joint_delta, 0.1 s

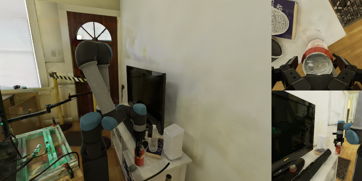R joints -229 -93 157 -154 -90 -14, 265 -102 102, 0 0 -100, -57 -82 0, 85. Camera -44 -722 676, 40 88 -25, 91 -42 0

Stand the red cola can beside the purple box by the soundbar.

R502509502489500501501
